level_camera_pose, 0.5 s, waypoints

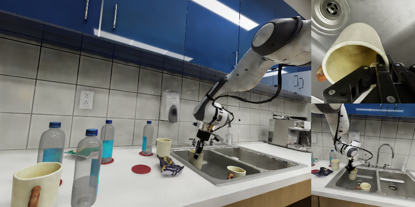R 268 254 788, -25 97 7, -28 0 -96, 8. Camera 271, -1 -6 100, 100 -8 0
R567564447475597507472500404008

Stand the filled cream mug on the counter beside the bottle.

R565534444475597507472500404000
